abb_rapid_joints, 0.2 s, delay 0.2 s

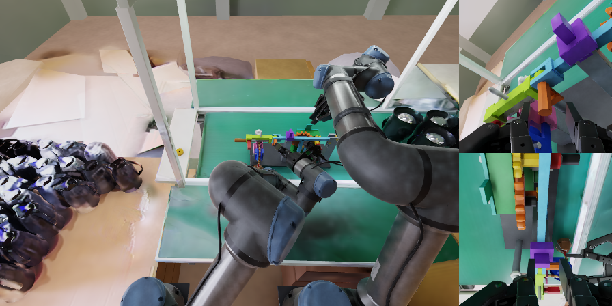R joints -97 -115 -70 -88 115 81, 650 -328 275, 0 43 -90, -100 -1 0, 26. L joints -133 -133 -96 8 148 12, 586 -195 164, 87 33 -35, -2 -70 -71, 37. Camera -85 -1 914, 65 2 -76, 3 -100 -1
T_ROB_R: MoveAbsJ [-96.5,-115.1,-70.3,-87.8,115.2,81.5], vmax, fine, tool0;
T_ROB_R: g_MoveTo 25.5;
T_ROB_L: MoveAbsJ [-133.5,-133.4,-95.6,7.8,147.6,12.1], vmax, fine, tool0;
T_ROB_L: g_MoveTo 37.5;

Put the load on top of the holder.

T_ROB_L: MoveAbsJ [-134.3,-132.4,-96.3,6.8,148.3,11.1], vmax, fine, tool0;
T_ROB_L: g_MoveTo 37.4;
